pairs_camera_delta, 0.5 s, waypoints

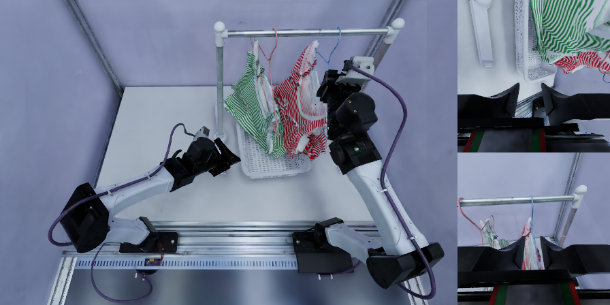R 288 -211 680, 14 -93 34, 99 11 -11, 35. L 10 33 890, 56 -24 79, 65 -46 -60, 51. Camera 951, -2 -51 -86

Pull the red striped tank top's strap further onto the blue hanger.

R: position x=+5 y=-44 z=+35 rotation rx=-0.5 ry=+5.1 rz=+3.9 grip=-7 | L: position x=+0 y=+0 z=+0 grip=+1
